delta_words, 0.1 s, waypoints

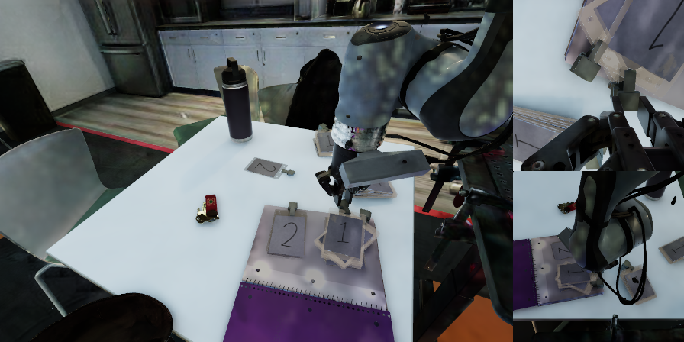R 166 407 407, 2 100 8, -99 3 -14, 20. Camera 467, -5 61 79, 100 7 0

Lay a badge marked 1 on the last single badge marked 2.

R up 23 away 5 tipright 1 close 20
